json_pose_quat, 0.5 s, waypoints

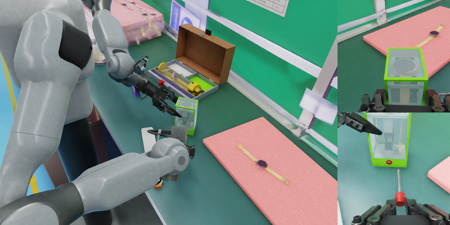R 324 -219 37, 50 53 -68, 75 -67 2, 15. L 388 -92 92, 59 -61 -53, -72 -69 0, 58. Camera -64 -776 793, 38 65 -66, 87 -50 0
{"right": {"position": [0.324, -0.219, 0.037], "rotation": [0.153, -0.835, -0.379, -0.367], "gripper": 0.015}, "left": {"position": [0.388, -0.092, 0.092], "rotation": [0.191, 0.805, -0.342, 0.445], "gripper": 0.058}}

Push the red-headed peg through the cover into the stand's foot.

{"right": {"position": [0.326, -0.180, 0.018], "rotation": [0.156, -0.842, -0.337, -0.391], "gripper": 0.000}, "left": {"rotation": [0.192, 0.805, -0.342, 0.446], "gripper": 0.043}}
